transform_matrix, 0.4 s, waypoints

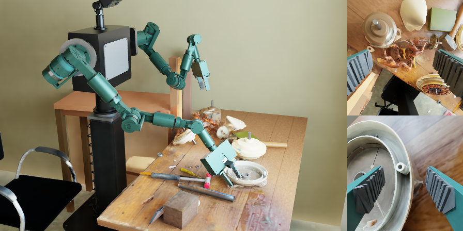R 687 -185 45, 60 1 -80, -42 -85 -32, 54. L 363 474 259, 30 0 -95, 61 -77 19, 80. Camera 943 -1675 890, -32 88 -34, 94 34 0
right matrix: 0.679 -0.423 0.600 0.687 -0.532 -0.847 0.006 -0.185 0.506 -0.324 -0.800 0.045; gripper: 0.054
left matrix: 0.729 0.613 0.304 0.363 0.644 -0.765 0.002 0.474 0.234 0.194 -0.953 0.259; gripper: 0.080

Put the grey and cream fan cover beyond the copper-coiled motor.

right matrix: 0.677 -0.424 0.601 0.687 -0.534 -0.846 0.004 -0.185 0.506 -0.324 -0.799 0.045; gripper: 0.000
left matrix: 0.728 0.614 0.305 0.363 0.644 -0.765 0.003 0.475 0.235 0.194 -0.952 0.259
